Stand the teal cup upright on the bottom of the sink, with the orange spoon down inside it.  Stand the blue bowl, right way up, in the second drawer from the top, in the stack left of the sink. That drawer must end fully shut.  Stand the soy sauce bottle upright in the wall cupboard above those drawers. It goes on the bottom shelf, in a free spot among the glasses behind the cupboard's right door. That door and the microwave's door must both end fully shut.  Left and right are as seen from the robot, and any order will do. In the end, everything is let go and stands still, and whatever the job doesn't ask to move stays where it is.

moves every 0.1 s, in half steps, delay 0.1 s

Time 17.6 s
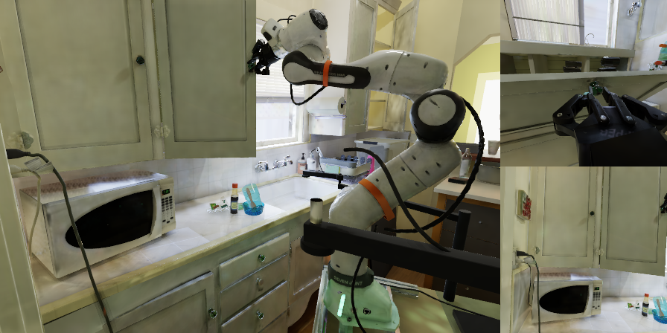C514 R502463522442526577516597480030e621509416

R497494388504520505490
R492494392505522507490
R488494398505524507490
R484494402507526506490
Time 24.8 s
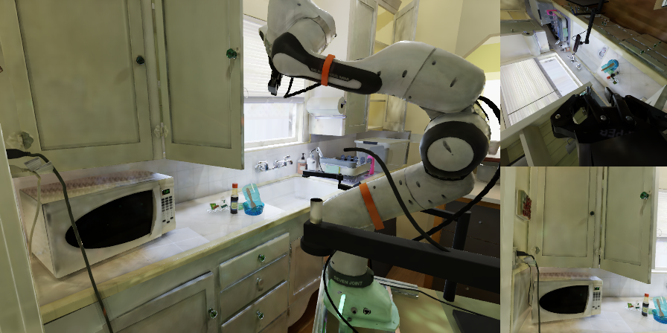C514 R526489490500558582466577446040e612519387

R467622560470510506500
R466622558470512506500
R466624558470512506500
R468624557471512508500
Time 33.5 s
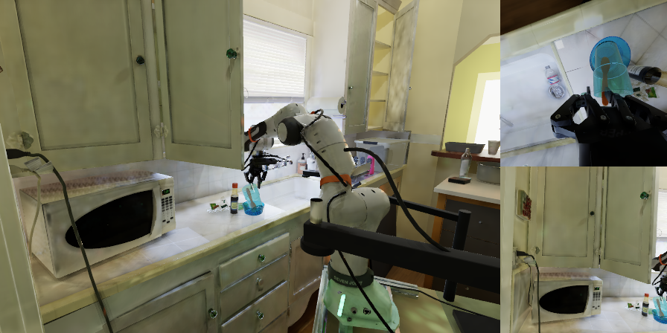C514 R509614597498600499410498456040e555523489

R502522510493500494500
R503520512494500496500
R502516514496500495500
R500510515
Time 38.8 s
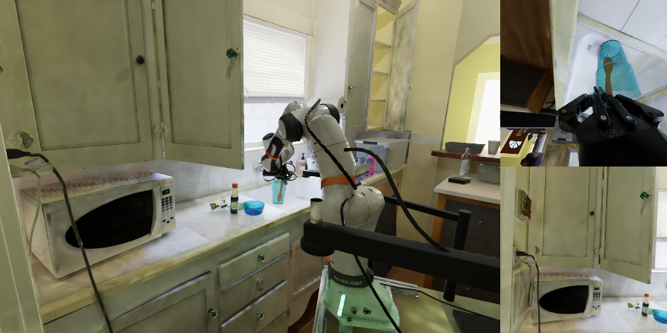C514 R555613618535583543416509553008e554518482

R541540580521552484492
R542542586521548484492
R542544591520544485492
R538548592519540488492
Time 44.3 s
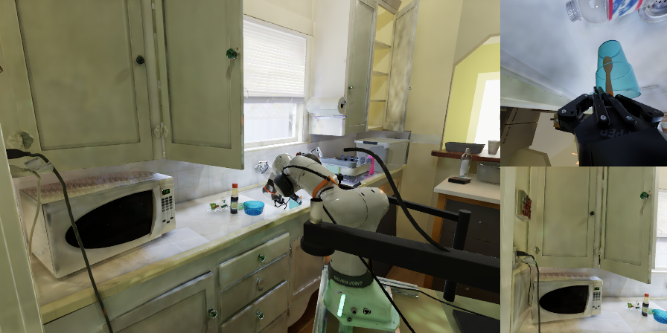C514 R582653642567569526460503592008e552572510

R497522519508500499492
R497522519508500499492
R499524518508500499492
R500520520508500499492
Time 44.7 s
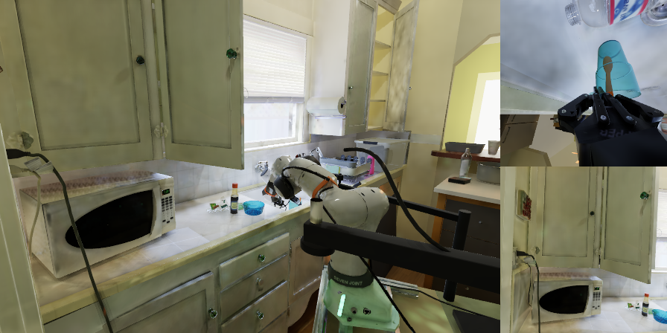C514 R581655641568569527460504592008e552574510

R500516520508500499492
R500512520509500500492
R500508520507500501492
R502508519507500501492
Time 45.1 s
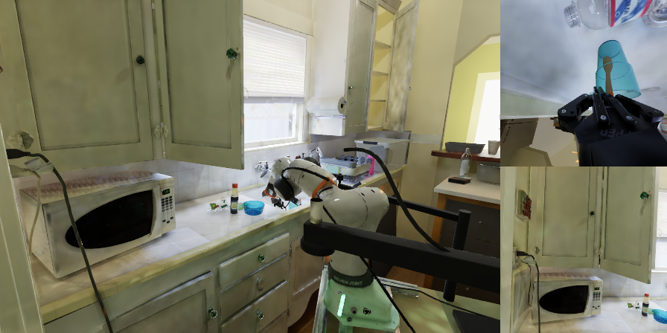C514 R581657642568568527460503592008e552575510

R502508519507500501492
R501508517507500501492
R497506512
R495506509
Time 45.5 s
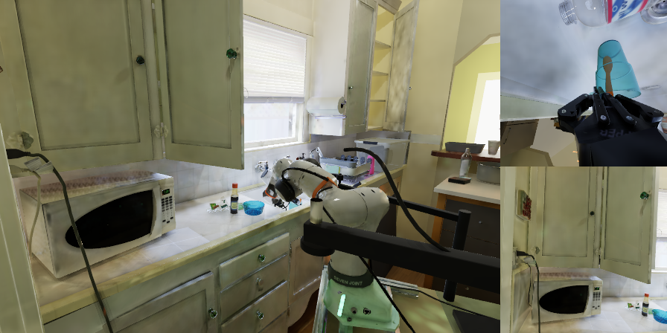C514 R582657643568568528461502592008e553577511

R495506504
R496506502
R497506499
R498506496
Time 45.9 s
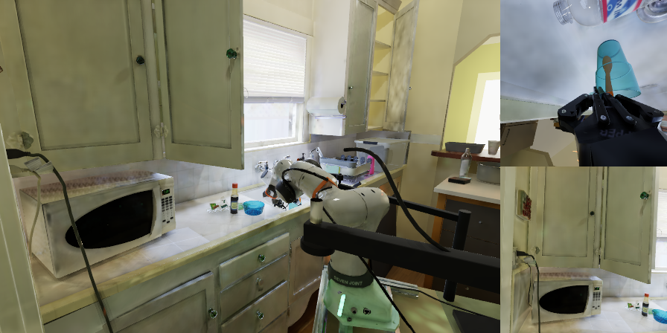C514 R582657644568568529460500592008e554578511

R498506496
R498506496
R500502496500500500524
R501500497500500500524
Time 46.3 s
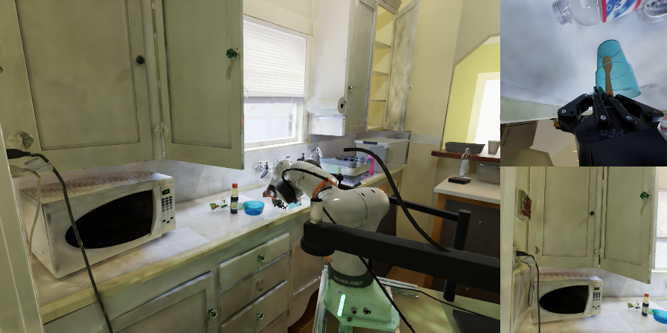C514 R582657644568567529460500592008e554578511

R501498497500500500523
R503492497500500500514
R493452494497500499505
R486416489
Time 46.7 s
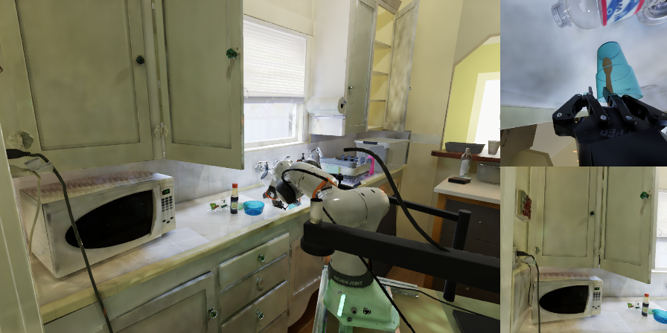C514 R581659645567567530460499592032e554578511

R468386466491490500500
R454368439485478500500
R440368406476466500500
R456404404474474500500
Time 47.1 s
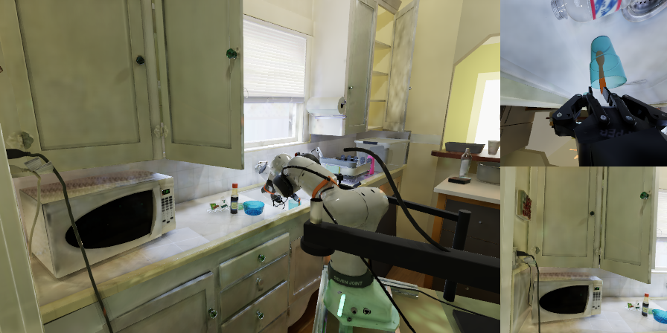C514 R577649646566567534456497590032e551572510

R459420376468472501500
R460428367466464502500
R449418363464456503500
R462432382471466504500
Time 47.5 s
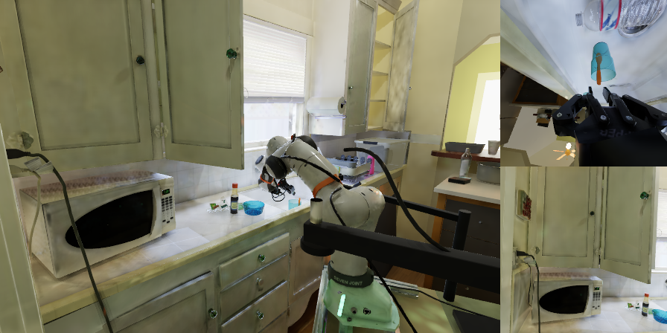C514 R567633637560570539441506581032e543549500

R455428378469464505500
R451428377469458505500
R447428377467452505540
R444430376468448507540
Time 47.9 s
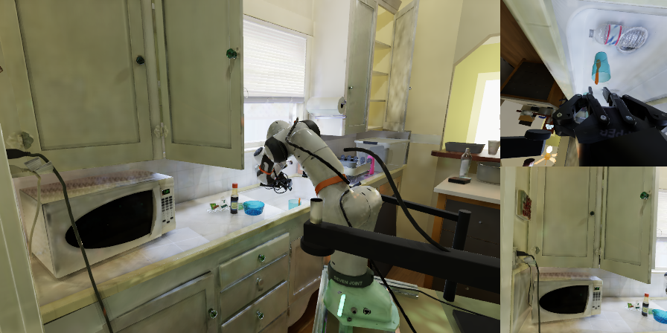C514 R559623626553574541428514568033e543532490

R446438382470444506540
R451446386473442508540
R456458395475442507535
R459466400476442506525
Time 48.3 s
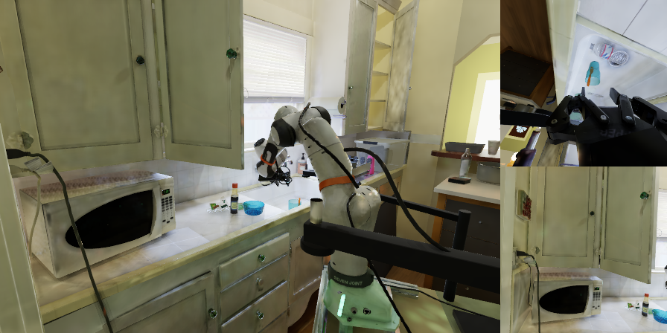C514 R550615616541580545413518546067e549519480

R461470406478440505516
R463472409479440507507
R464472413479440507500
R464470413479442507500
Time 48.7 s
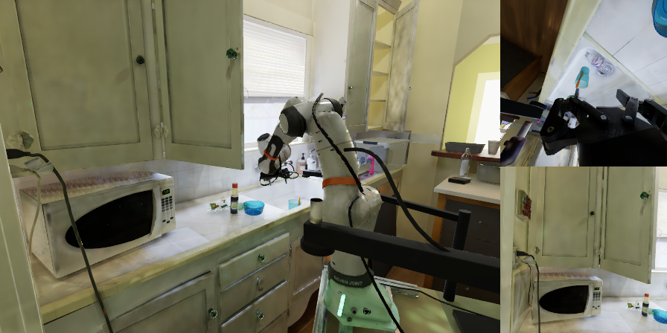C514 R543612608529584547405519523088e555511474

R462470414481442506500
R461470415482440508500
R461470415482440508500
R463470416482440508500
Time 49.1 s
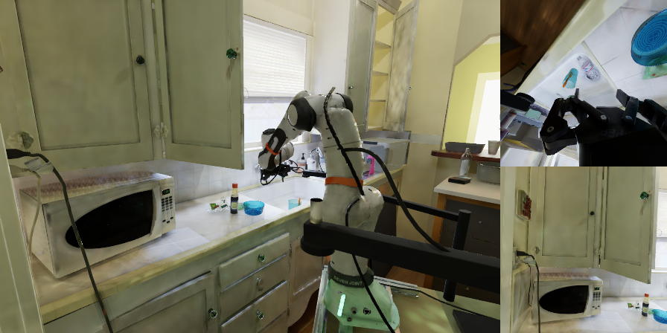C514 R535608600511589545402517492088e562506468

R464470417483440505500
R464472417485440505500
R463472416485440505500
R464474413483440505500
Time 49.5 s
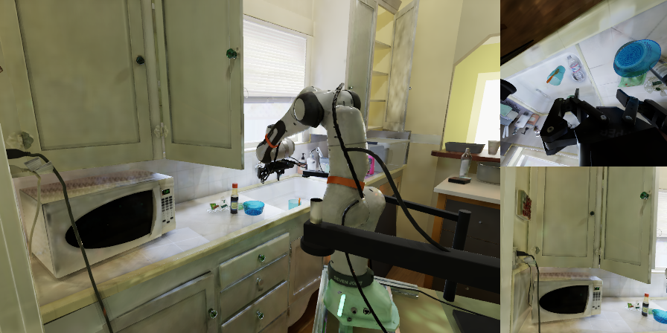C514 R528604593497591540407512465088e566503463

R466474412482440504500
R465474415483440505500
R464480417486440508500
R462486423488440512500
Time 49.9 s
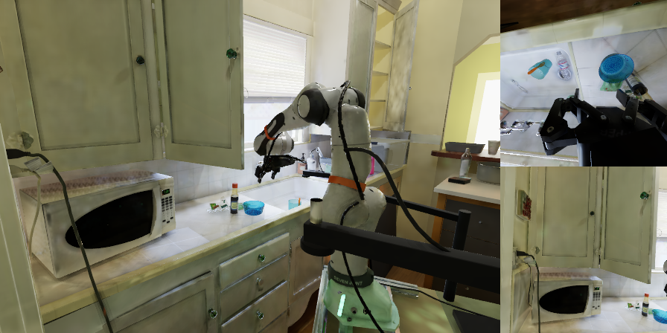C514 R522602587486593533418508443088e568502460

R462494432494440516500
R462502438497442519500
R461512445501444523500
R461518451505446526500
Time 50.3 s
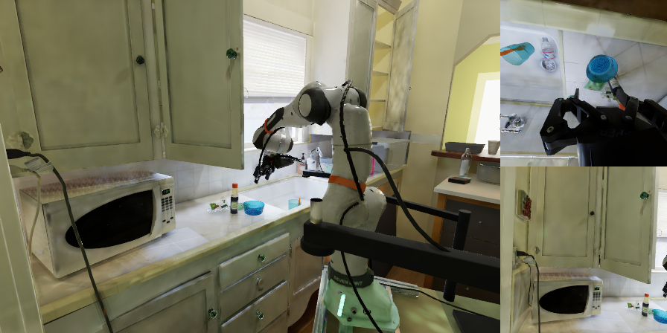C514 R514601580469592524438500422088e568501459

R460526458506448530500
R461532467509448531500
R459534472512450532500
R457534475513450534500
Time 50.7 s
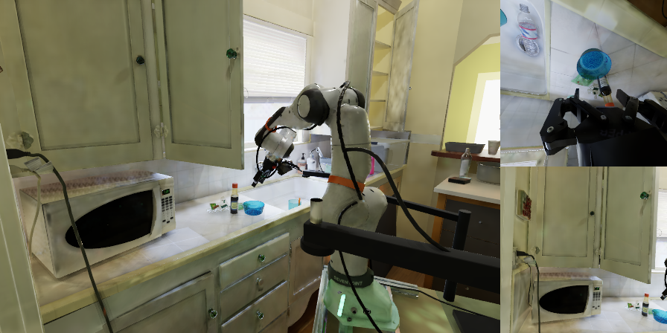C514 R508605577451585519457495410088e567502461

R467518479510462524500
R465512485510464524500
R464504487510466524500
R461504486509466525500
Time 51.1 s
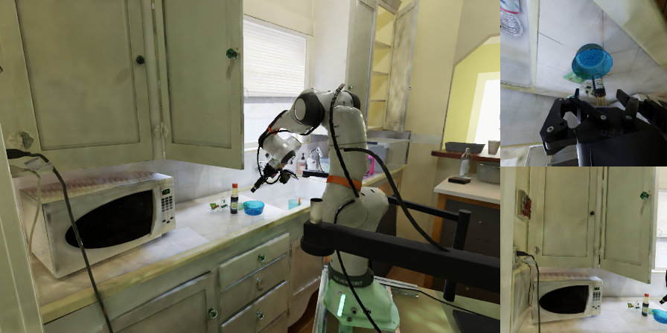C514 R504611576439578513473495404088e566504466

R471500489508474518500
R476500489508476518500
R476496489508478518500
R475496487508478518500
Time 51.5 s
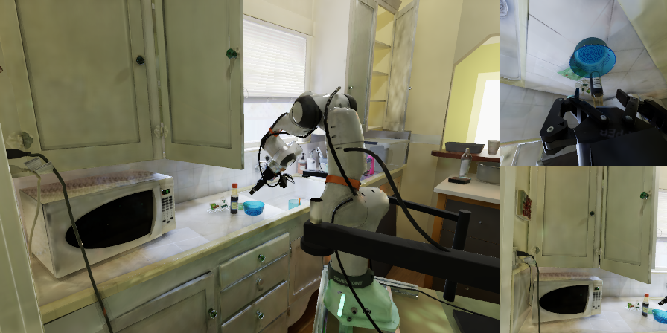C514 R501614576432573509483497401088e565506470

R475496487508478518500
R473496488506478519500
R476494489505480517500
R481490491506484515500
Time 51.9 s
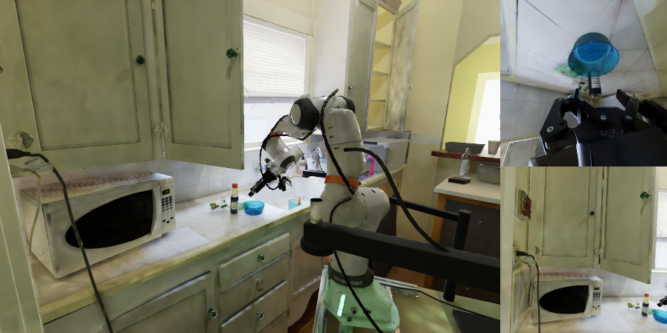C514 R499615575427569505491498400088e564508472

R485486491505488511500
R486482489504490509500
R487480486504490509500
R489480485504490509500
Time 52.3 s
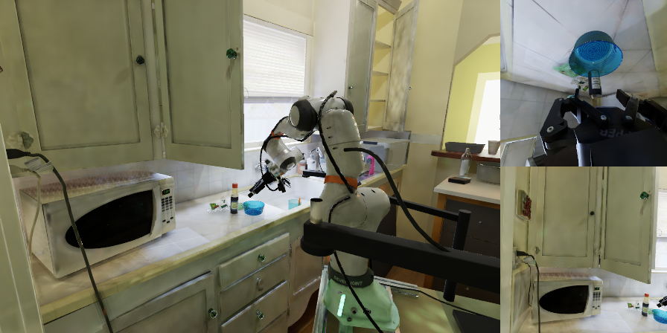C514 R498616576426567504493498400088e564509474

R493484488503492507500
R499488492502496504500
R499492494
R499494494
